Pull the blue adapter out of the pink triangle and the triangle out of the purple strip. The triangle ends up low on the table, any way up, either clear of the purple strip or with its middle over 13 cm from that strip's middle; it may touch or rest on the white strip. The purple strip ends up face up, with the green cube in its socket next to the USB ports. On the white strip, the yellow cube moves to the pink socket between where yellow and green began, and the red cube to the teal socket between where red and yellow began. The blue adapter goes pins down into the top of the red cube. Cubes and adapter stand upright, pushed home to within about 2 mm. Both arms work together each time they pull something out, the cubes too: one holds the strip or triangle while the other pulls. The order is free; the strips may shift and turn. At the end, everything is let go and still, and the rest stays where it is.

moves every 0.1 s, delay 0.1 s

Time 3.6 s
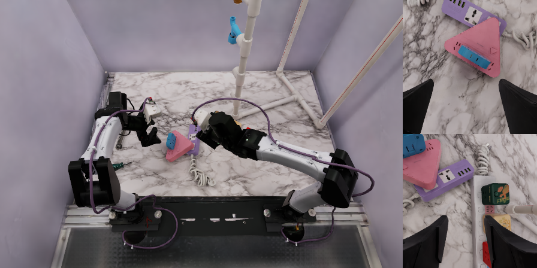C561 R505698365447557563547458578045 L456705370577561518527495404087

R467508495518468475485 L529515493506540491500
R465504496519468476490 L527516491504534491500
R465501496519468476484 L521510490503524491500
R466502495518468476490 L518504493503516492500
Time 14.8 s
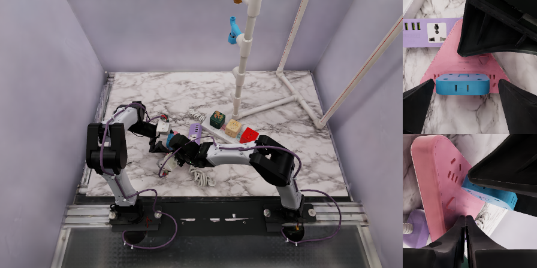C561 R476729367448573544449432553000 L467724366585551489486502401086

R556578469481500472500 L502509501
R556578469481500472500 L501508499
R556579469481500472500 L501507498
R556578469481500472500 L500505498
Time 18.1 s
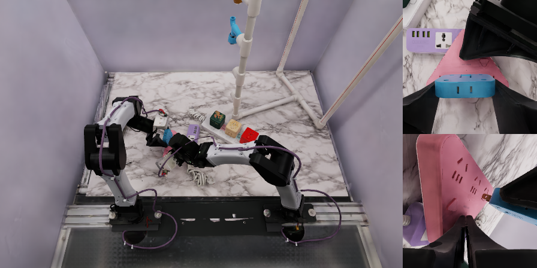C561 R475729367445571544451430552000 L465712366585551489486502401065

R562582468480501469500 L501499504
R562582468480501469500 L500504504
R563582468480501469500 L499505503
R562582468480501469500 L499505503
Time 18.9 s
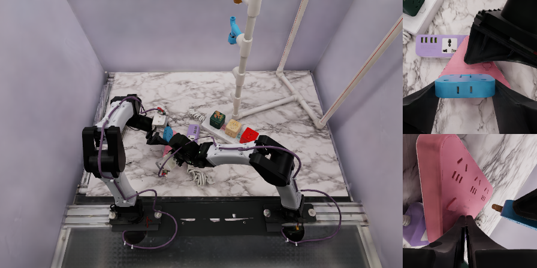C561 R475729367445571544451430552000 L466711367586550490486505401065

R562582468480501469500 L499504499
R563582468480501469500 L499504499
R562582468480501469500 L499504498
R562582468480501469500 L499503498
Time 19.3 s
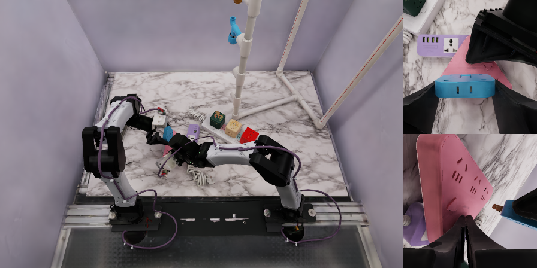C561 R475729367445571544451430552000 L466711368586550491486505401065

R562582468480501469500 L499503498
R562582468480501469500 L499503498
R563582468480501469500 L499503498
R563582468480501469500 L499503498
R562582468480501469500 L499502498
R562582468480501469500 L499502498
R562582468480501469500 L499502498
R549561476485501476500 L500497498
R535540484490502483500 L500493498
R522519493496502490500 L500483498
R509498501501502497500 L500474499
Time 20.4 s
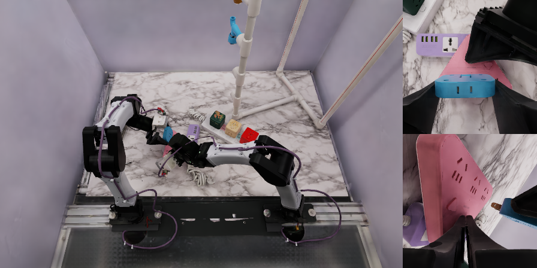C561 R475729367445571544451430552000 L466712367586550490486504401065

R512491497500502497500 L502464501
R516486493500501497500 L504458502501498500490
R523475483502504499500 L519462502500493501490
R528466474504506502500 L533466500499487503490
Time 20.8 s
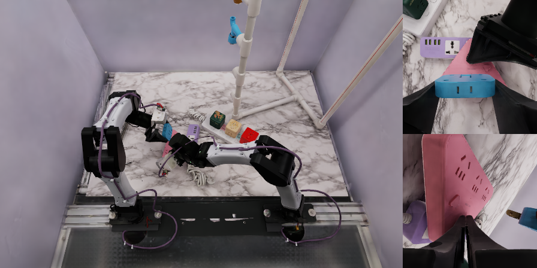C561 R477728366447572544450431552000 L466706368586550490488502401065

R529466464510512509514 L556471503499479504490
R525471455515516515509 L572480507498472505490
R522480453520521520520 L579486516497465505490
R521484457523525525511 L584489527498459505490
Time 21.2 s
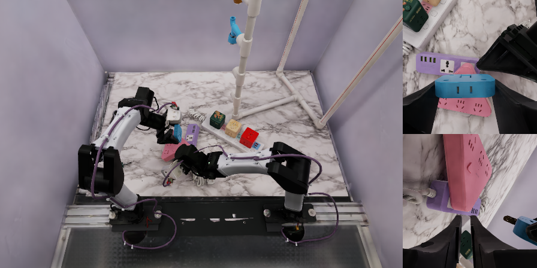C561 R485723352448565555457424549011 L482701363582557499501497400065

R521479462525528529524 L589487531499454505490
R521473465527530533515 L592482532501451503490
R522473466526531534525 L589479534503450501490
R525480466525531532515 L583478540503449500490
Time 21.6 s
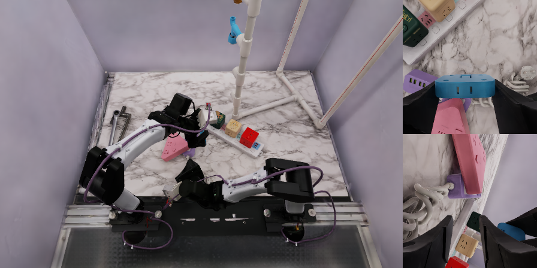C561 R487720338448539576482408535038 L509705362570569518530493405065

R527487474520527526525 L582474541505450500490
R527487481515523522515 L582471536506452499490
R523486493510518517511 L576474528506458498490
R519487498506513511500 L566482521504463499490
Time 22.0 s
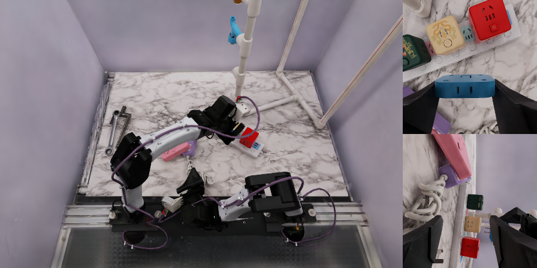C561 R491719330458516589506402520063 L536704369554573542563498422065

R515491500504509506500 L550491516504471498490
R512496499503505502500 L541496514504479498490
R510498499502504500500 L528497509504486497490
R509500498502503499500 L524493508505490495490
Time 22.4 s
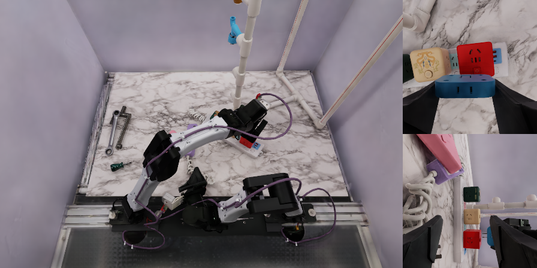C561 R493716331462511592514402517063 L550709372542576550577500436065

R508501498 L518488506506493494490
R506502498 L515487504506495494490
R503501499 L513487503505496494490
L513487503505497494490
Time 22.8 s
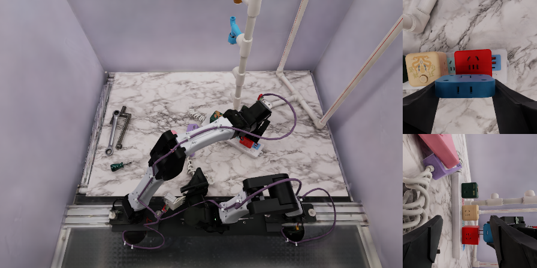C561 R495716330464510593513402515063 L551709373540575552579500439065

L513487503505497494490
L514487503505497495490
L513487503505497495490
L513487503505498495490
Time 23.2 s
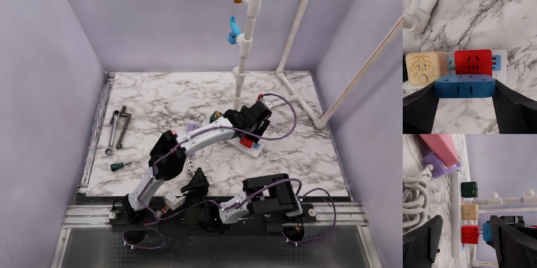C561 R495716330464510593513402515063 L552709373540575554580501440065

L510487503504499495490
L508488504504499495490
L506489505503499496490
L504491504502500497490
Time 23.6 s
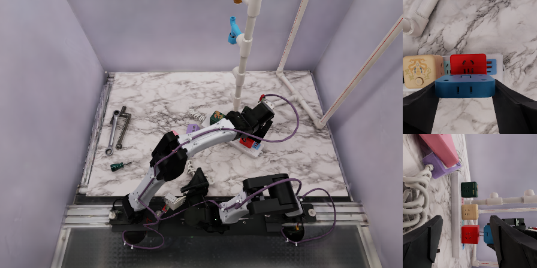C561 R495716330464510593513402515063 L554708373541572556581500441065

L502493502
L500497501
hold
hold
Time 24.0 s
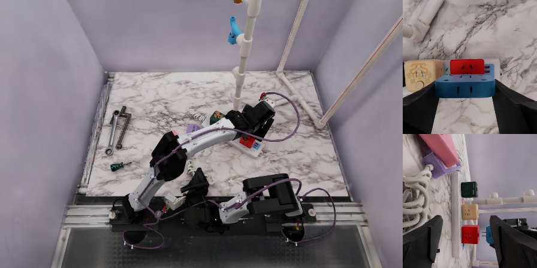C561 R495716330464510593513402515063 L555706374542570557581499441065

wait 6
L499500498
hold
hold
hold
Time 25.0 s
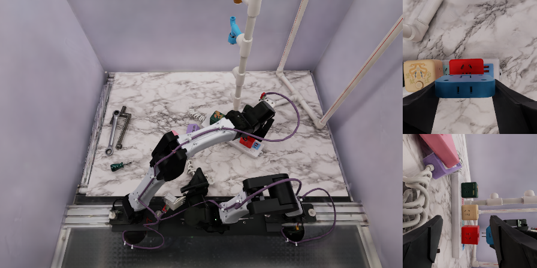C561 R495716330464510593512402515063 L555706374543571556580499440065

hold
L499504502
L499507504
L499507504
L500507503
L500507503
L500507503
L500507503
L500507503
L499507503
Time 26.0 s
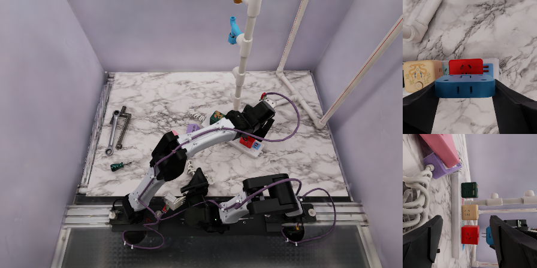C561 R495716330464510593512402515063 L556706374544570556580499440065

L499507502
L498507502
L499505501
L500504501
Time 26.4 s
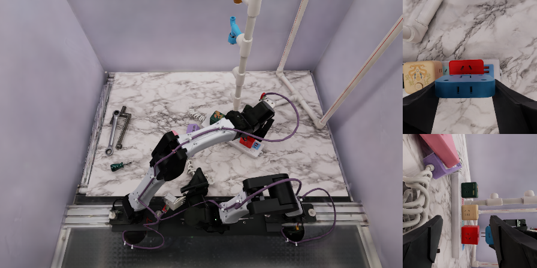C561 R495716330464510593512402515063 L555707374543570556580499440065

L500504500
L500504500
L500504500
L500502500
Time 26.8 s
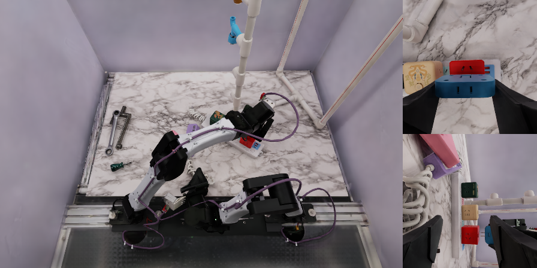C561 R495716330464510593512402515063 L555708374543571556580499440065

hold
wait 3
L500506500500500501490
L500514500499499502490
L500515500499499503490
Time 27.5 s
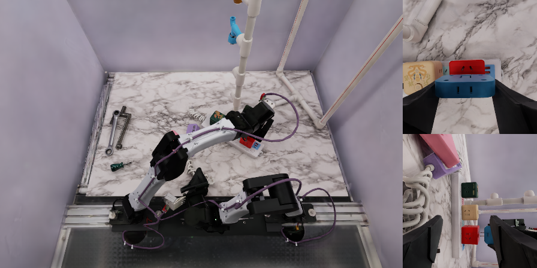C561 R495716330464510593512402516063 L556709375543571556580499440065

L500514500499499503490
L498511498
L496508497499500501490
L496508497
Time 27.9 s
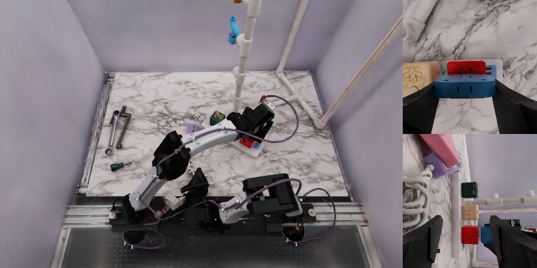C561 R495716330464510593513402516063 L556712375542572556580500440065

L495508497
L495508497
L495508497
L496508496
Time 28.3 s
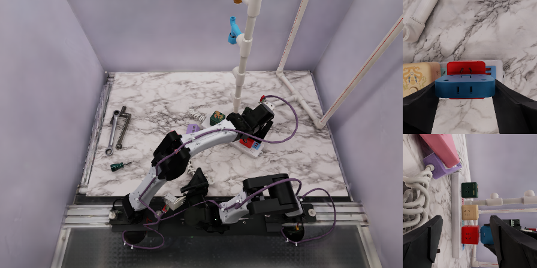C561 R495716330464510593513402516063 L556712375542571556580499440065

L496508496
L496508497
L495508497
L489525492496500506490
L483541487492500511490
L477553483489501515490
L471564478486501519490
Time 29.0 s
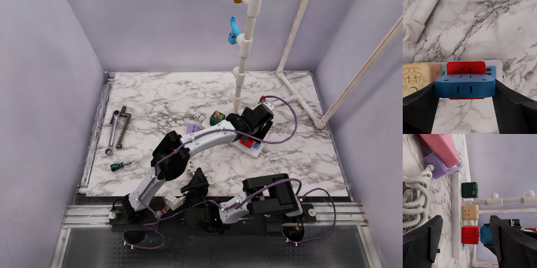C561 R495716330464510593513402516063 L556712375543571556580499440065

L468568477485501521490
L465572475484501523490
L467566476485501522490
L467566476485501522490
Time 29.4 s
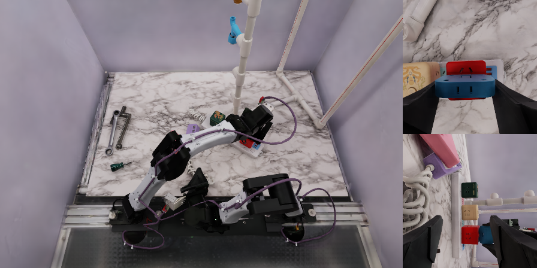C561 R495716330464510593513402516063 L556713375543571556580499440065

L478545484490500515490
L489525492495500508490
L495511497498499503490
L500498501501499500490
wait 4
L500500499500500500521
L499500499500500500521
L499500499500500500520
hold
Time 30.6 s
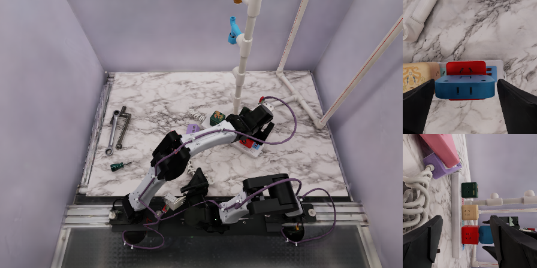C561 R495716330464510593513402516063 L556713375543571556580499440085

L497496496
L495491492
L489482484
L484469477
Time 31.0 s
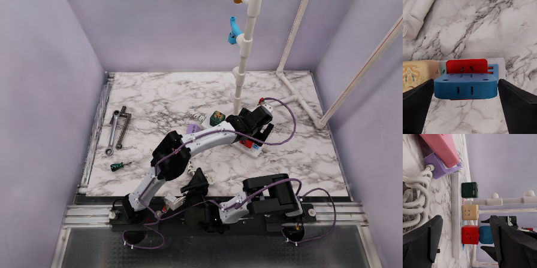C561 R495716330464510593513402516063 L554716374541573555580500440085

L474458482499498497500
L468449488497496494500
L456458505491493493500
L445475519484491494500
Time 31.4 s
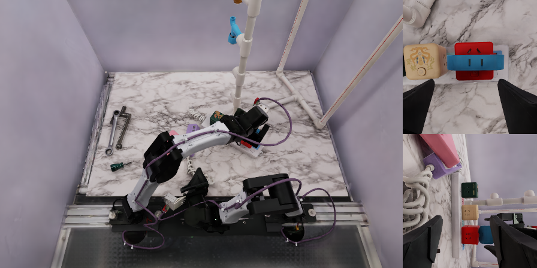C561 R495716330464510593513402516063 L547707370543572555580497441085

L431493527478489495500
L425504524475489496500
L425507506474491495500
L429503493474493493500
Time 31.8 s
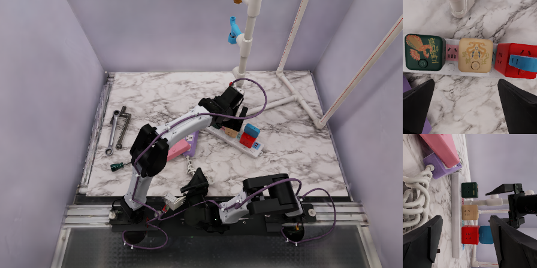C561 R495716330464510593513402516063 L524710385536581546589486456085

L431500486474494492500
L431499487475493491500
L430502488475493491495
L430505486474493492495
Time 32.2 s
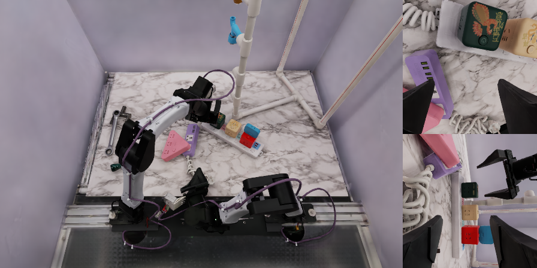C561 R495716330464510593513402516063 L501713387536588531592472473084

L443508485477496492493
L457510484480498493500
L482518483485501494500
L500525484488503496500
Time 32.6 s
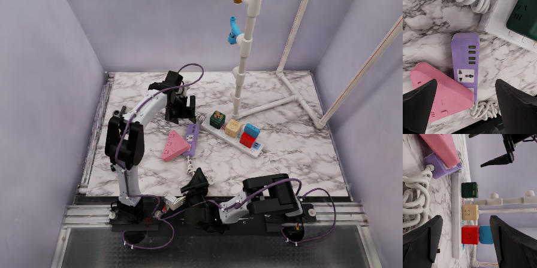C561 R495716330464510593513402516063 L482716389539590522592463487078

L511526485490504497500
L513522490494504497500
L513511492496503497500
L512503492498503497500
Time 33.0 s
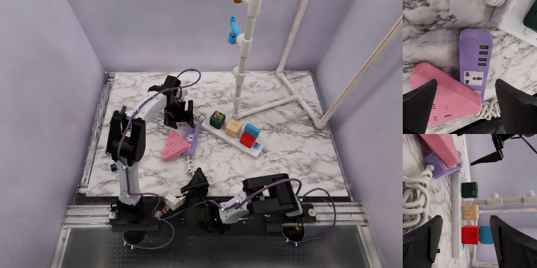C561 R495716330464510593513402516063 L483724388539591515592462489078

L511499493498503497500
L510500492497503497500
L509500491497502498500
L509500490496502498500
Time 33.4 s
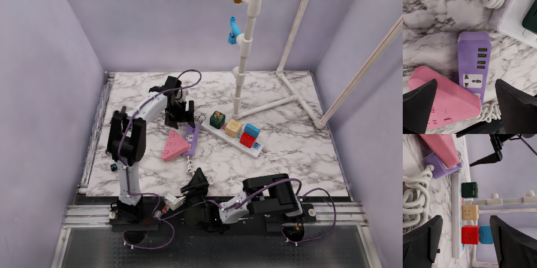C561 R495716330464510593513402516063 L484723388540590516591461488078

L507500491497502498500
L505500493497501499500
L501501495
L499501496
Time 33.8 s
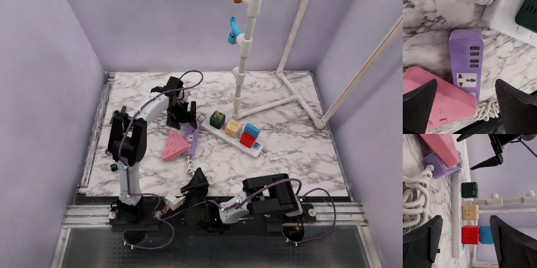C561 R495716330464510593513402516063 L486723387542590514590460486078

L498501496
L498501497
L499501498
hold
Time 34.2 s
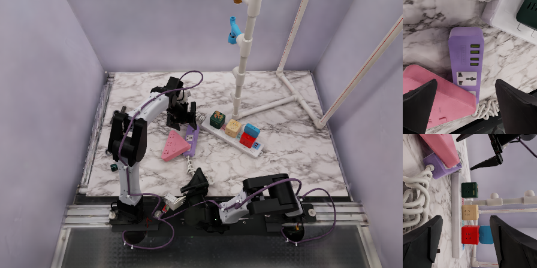C561 R495716330464510593513402516063 L485723386542590513591460487078

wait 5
L505509503501500499500
L510519506
L516530509502501498500
L520536514503501497500
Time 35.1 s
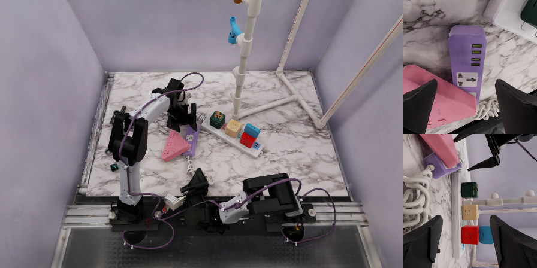C561 R495716330464510593513402516063 L487728385541590510591460488078

L517528515504501497488
L514518515505500497488
L509506513506499497491
L507499512506499497500
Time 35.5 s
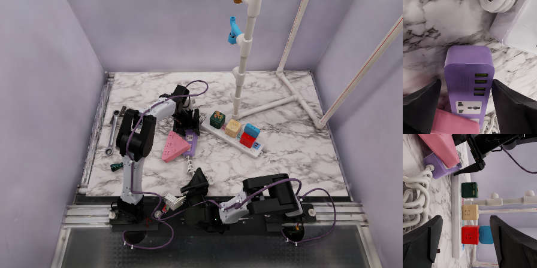C561 R495716330464510593513402516063 L490736386542590509591459488066

L506499510505500497500
L505499510505501497500
L505499509505501498500
L505499509505501498500
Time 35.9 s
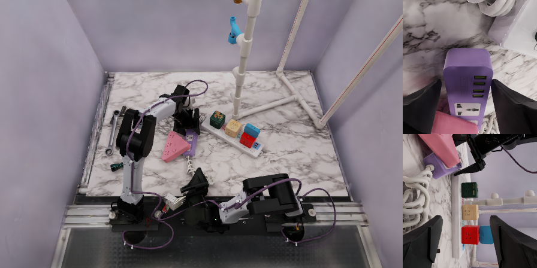C561 R495716330464510593513402516063 L490736386542590510590459489066

L505499509505501498500
L504499508505501498500
L503499506503501499500
L501500503
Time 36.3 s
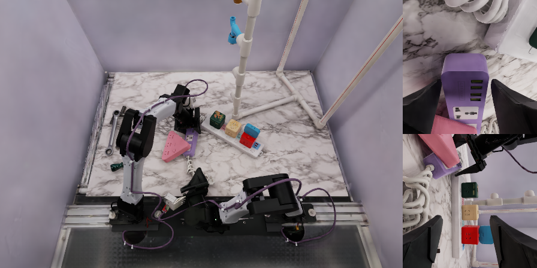C561 R495716330464510593513402516063 L492736388544589513590458487066

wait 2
L498500498
L498500498
L498500498
L498500499
L498500499499500501460
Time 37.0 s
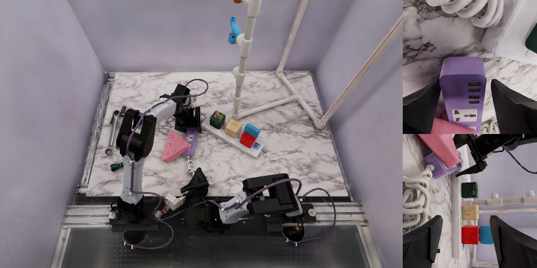C561 R495716330464510593513402516063 L492736389545588514589457486066

L498500499499500501460
L498500499499500501460
L498499499499499500460
L498499499499499500460
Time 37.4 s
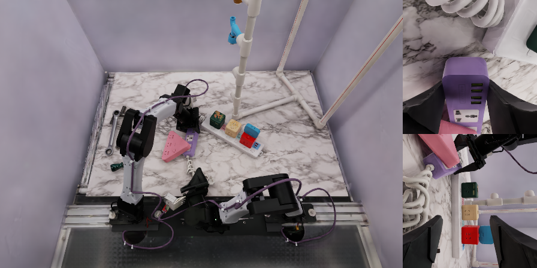C561 R495716330464510593513402516063 L492736389544589514589457485050

L498499499499499500460
L497498499499497504490
L495497499499495507490
R496506502499501501500 L492496499499490514490
R492512504499501502500 L489495500498486520490
